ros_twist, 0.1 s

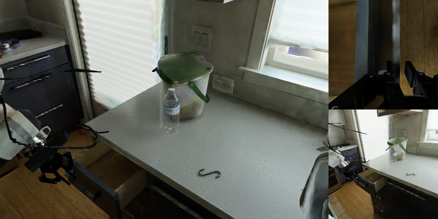R 335 182 -70, 32 -41 -85, -94 -3 -34, 20. Camera 95 -484 638, 63 55 -55, 66 -75 0

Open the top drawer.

twist: {linear: {x: -0.004, y: 0.002, z: 0.022}, angular: {x: -0.03, y: -0.01, z: 0.02}}
gripper: {position: 0.037}
